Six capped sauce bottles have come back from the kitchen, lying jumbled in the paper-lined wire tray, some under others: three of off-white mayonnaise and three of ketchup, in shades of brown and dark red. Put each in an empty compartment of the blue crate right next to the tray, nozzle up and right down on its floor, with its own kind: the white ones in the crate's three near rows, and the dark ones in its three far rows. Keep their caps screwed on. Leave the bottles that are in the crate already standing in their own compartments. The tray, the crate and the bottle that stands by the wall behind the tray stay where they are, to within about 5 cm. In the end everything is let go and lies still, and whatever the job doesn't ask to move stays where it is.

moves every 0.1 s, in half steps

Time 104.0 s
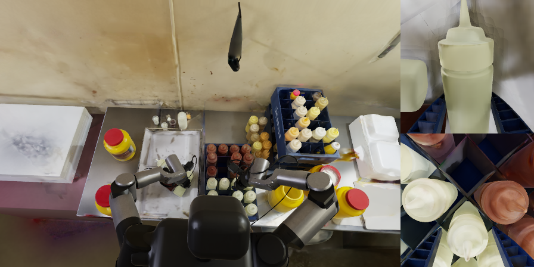C563 R561809329483597516568500573071e614696291 L484838331509600496587490452055e430740300

R502502498
hold
hold
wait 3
R502480500 L500480500
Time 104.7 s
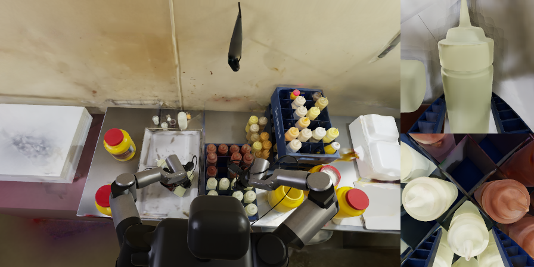C563 R562809328484598515568500573071e614695290 L485837330509599496587490452055e429740300

R502460500 L500458500
R497422506 L497422510502510484490
R495396507 L496394517506520467490
R489380509502498500500 L498382516514530446490
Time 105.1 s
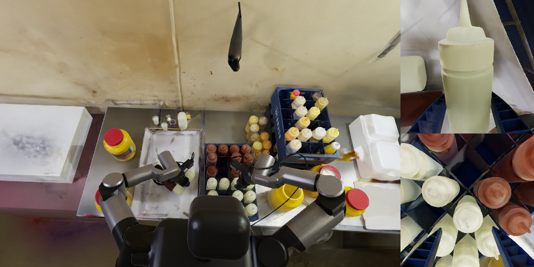C563 R562796327484598514569501573071e616689286 L486824329521598495580479444055e421734299

R487374506 L505384508519538434490
R487422509 L495430509512520460490
R470430497504498500512 L511432509519518458490e458508450
R449412477498498496512 L536408502529532436490e461524438
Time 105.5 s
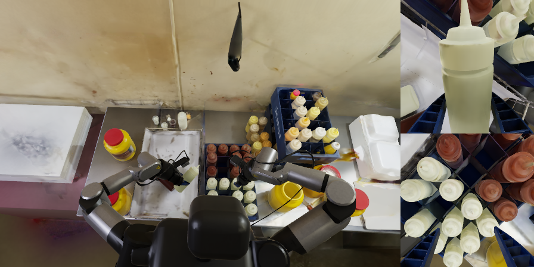C563 R558776325486598512569501572079e616680283 L491802329562578496545460420055e405731287

R457434493502496498507 L513436509517516458490
R446446486 L529442509523514455490
R428434466498498496500 L561418501539524435490
R412424466500494496500 L580416497544518427490
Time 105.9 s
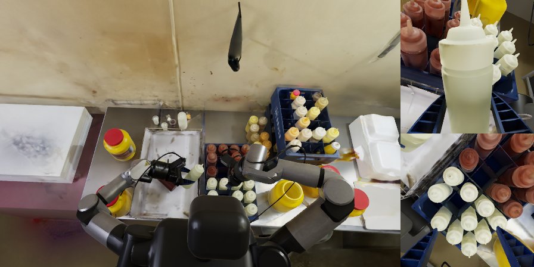C563 R546763320488599510569501572083e610674286 L502787328589546497513469406055e405741278

R416432469 L586426498546512426490
R437450477 L588440496543506433490
R456464485502496500500 L588446496538502441490e597600465
R477482492 L566462497520500466490
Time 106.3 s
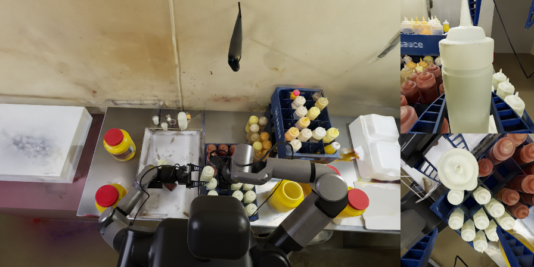C563 R535754315489599510568500573083e602668289 L521775326600504499499496400055e419760270

R490492501 L544472501506498485490
R498496502e494488497 L517486506504498498490
R498496502e494488497 L504492502
R498498502 L498498502
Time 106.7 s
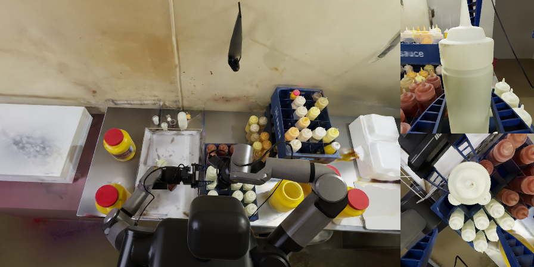C563 R535753315489599510568500574083e601667289 L525773326600500500500498400055e423763270

L498498502
L496498502
L496498502
L498498502
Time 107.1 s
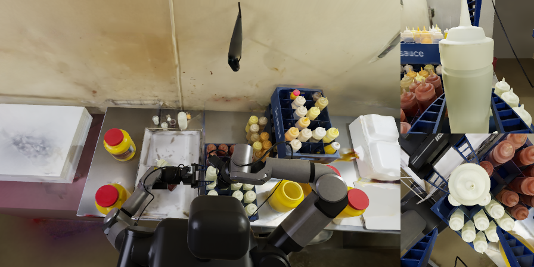C563 R534753315488599511568500574083e601667289 L525773327600500500500498400055e423763270

hold
hold
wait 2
R487504513
R477510527
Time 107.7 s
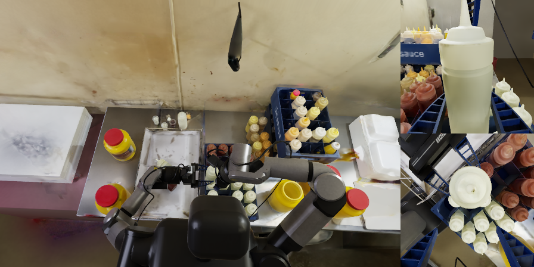C563 R533754317488599511567500574083e599667290 L525773327600500500500499400055e423763270

R461518545498502502500
R450524556
R457520547
R468514534
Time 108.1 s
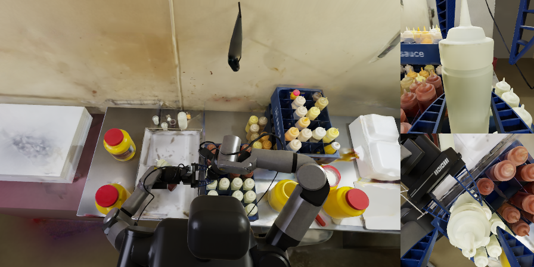C563 R524757326488599510568501573083e591669297 L525773327600500500500499400055e423763270

R484508518498500500460
R495504507498500500460
R500502502500502500460
R500502500500502500460
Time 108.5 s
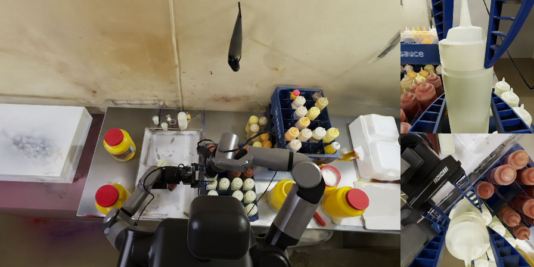C563 R522758327488599510568501573056e588670298 L525773327600501500500499400055e423763270

R502500500500500500460
R502500500500500500460
L498500502500500498532
L498500500500500498532
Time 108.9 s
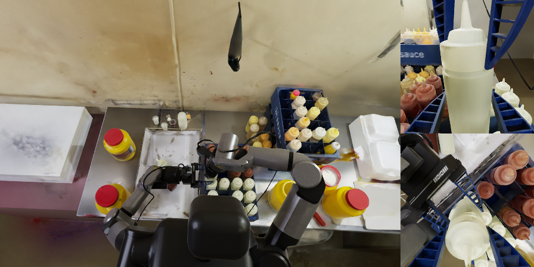C563 R522758327487599510568502573056e588670298 L525772327600500500500499400060e423763270

R517498488 L476498501500500500526
R532496478 L453498497500500502507
R558492459 L422504505523490524500
R578490445 L402510507543484544500
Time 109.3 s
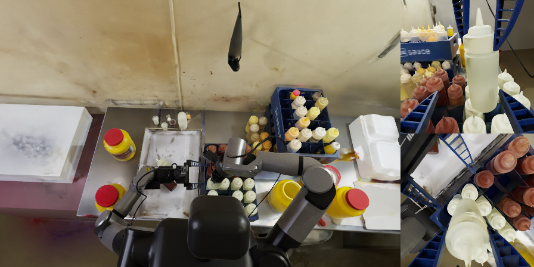C563 R531758320488599509568502573056e597670293 L513772328599510505504511401085e414758267

R584514440 L406518508561488556500
R580540443 L420528509571496562500
R548574462 L433530510573508562482e450444481
R516596484 L439534513573516562482e466456488
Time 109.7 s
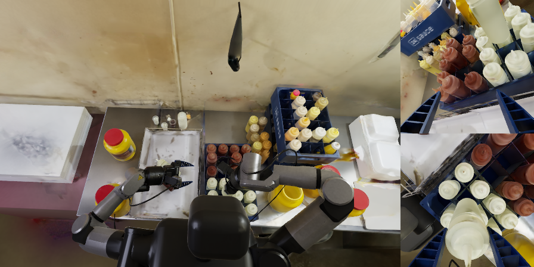C563 R544768313488599511568501573056e609673286 L497777331586546521488559420073e399744262

R503580490 L443534514573526560491
R503556488 L445534512571532559500
R500526498 L449534512567540559500
R498508498 L453534509563546559500
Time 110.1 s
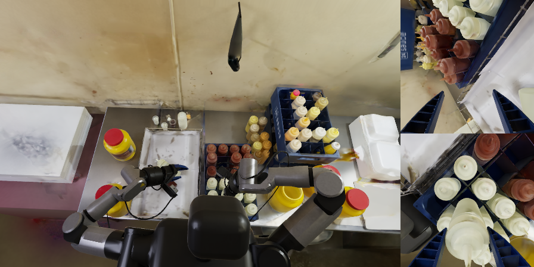C563 R544778311488599509568502573056e608677290 L486783334568566532442575469068e395736262

L453532509559552558500
L455534507555554556500
L456532505552558555500e495482507
L458532501550562555500e494484505
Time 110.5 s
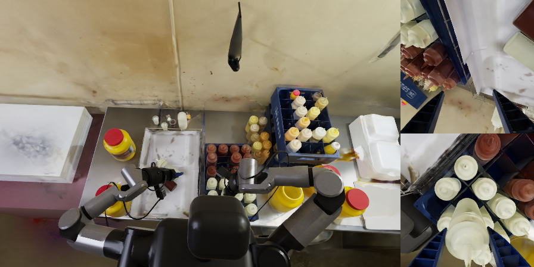C563 R544778311488599509568502573056e608677290 L478789336553576537416545529068e393731264

L460532498546564555500
L461534496542566556500
L463534494540570554500
L465534490538572552500
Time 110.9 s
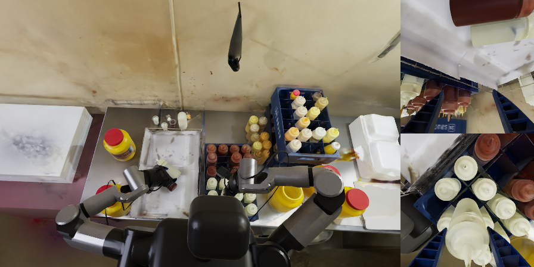C563 R544778311488599509568502573056e608677290 L471794336541582539437495577068e392726266

L466532488536572552500
L468532485534574553500
L472532483530576551500
L472530481528576549500
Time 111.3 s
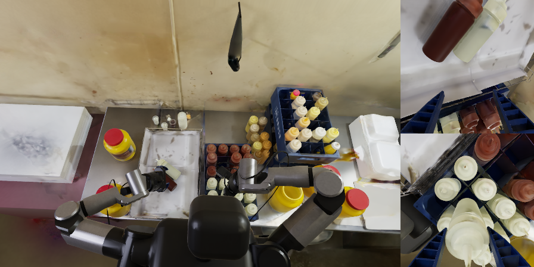C563 R544778311488599509568502573056e608677290 L465800333532586541497458591068e391721268

L471532477527574547500
L473536471525572545500e497496494
L476538464516550532500e497498490
L478538462506526519500
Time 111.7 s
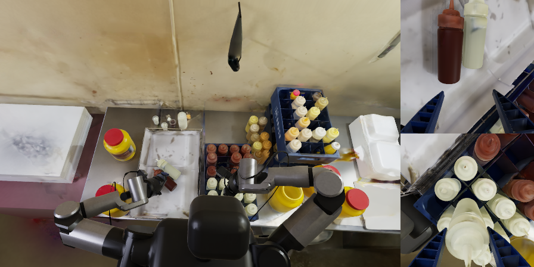C563 R544778311488599509568502573056e608677290 L461806328527587542547450573068e391720267

L483526476501512510500
L491512491
L492504499
L492504499
L492504499
L492506499
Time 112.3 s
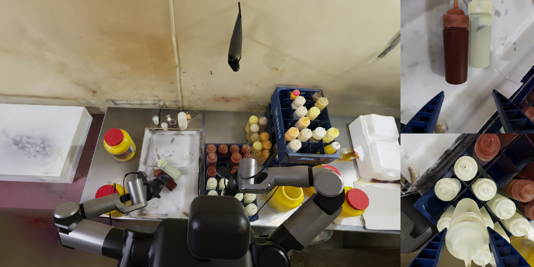C563 R544778311488599509568502573056e608677290 L460808326526587541551451571068e390719266

L494504499
L498502498
L498502498
hold
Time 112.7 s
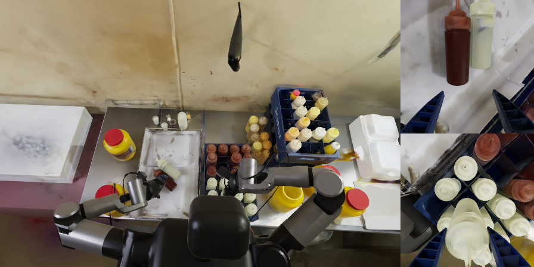C563 R544778311488599509568502573056e608677290 L460808326526587541551451571068e390720266

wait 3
R500516500 L494522505502502502500
R500530500502500500490 L489546509
R505542493 L490574515505502506500
R505546489 L491588523509504507500
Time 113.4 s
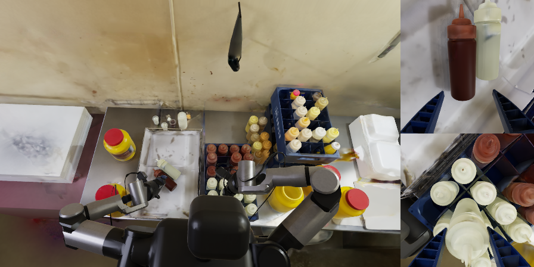C563 R544783312487598512568500573056e607680292 L457819329524586544554450568068e392726266

R505554489 L502576520504504504500e523544524
R503560492 L508558519502502502500e522526534
R505566491 L515540527
R505570491 L515538523
